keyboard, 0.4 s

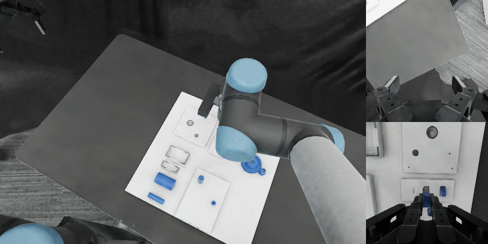R 126 692 298, 0 100 1, 44 -1 90, 11. L -344 403 388, 0 100 -1, -83 -1 -56, 85. Camera 766, 0 90 43, 100 0 0

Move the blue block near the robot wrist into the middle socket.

R> f8 x11 L> x1
